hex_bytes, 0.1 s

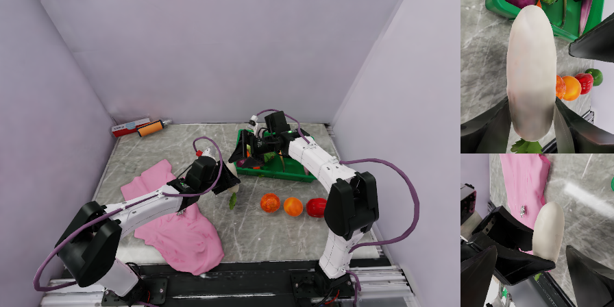R 33 625 455, -81 56 16, 58 77 26, 84. L 13 687 403, 56 56 62, 70 -71 1, 46. Camera 823, 0 79 62, 100 -1 0

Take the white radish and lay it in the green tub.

8027FD83380080080002A8028067FE800800800FFD
